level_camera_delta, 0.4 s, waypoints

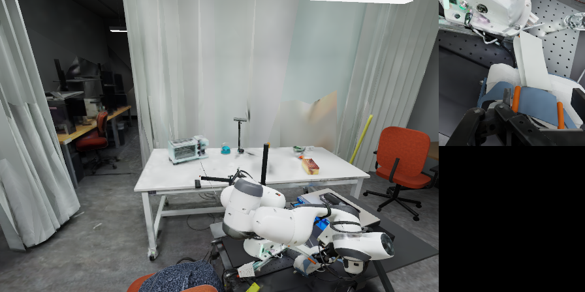R 464 793 738, -29 74 61, 76 -20 61, 70. Camera 926, 0 34 94, 100 0 0

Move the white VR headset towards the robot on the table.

R505510494497497496499
